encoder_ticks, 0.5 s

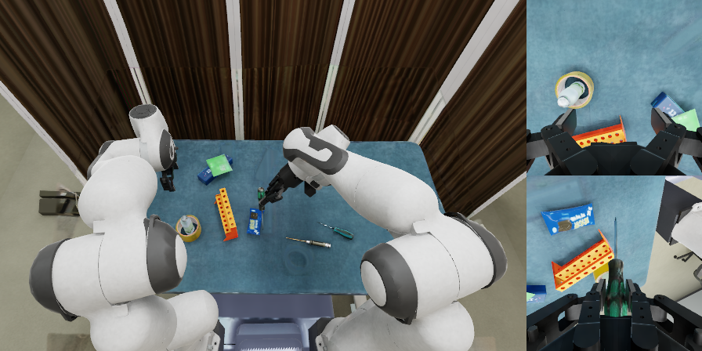R joints 36 -5 -20 -137 48 117 48, 398 14 245, -25 65 -72, -91 11 40, 23. L joints 21 -7 -11 -135 -2 128 -126, 479 335 232, 0 0 -100, 100 5 0, 85. Camera -91 20 1133, 55 0 -84, 1 -100 1
2455,1986,1822,488,2600,3379,2589,23,2291,1971,1920,516,2028,3505,609,85

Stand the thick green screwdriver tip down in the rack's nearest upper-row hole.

2507,1940,1864,488,2623,3428,2377,0,2291,1971,1920,516,2028,3505,609,85
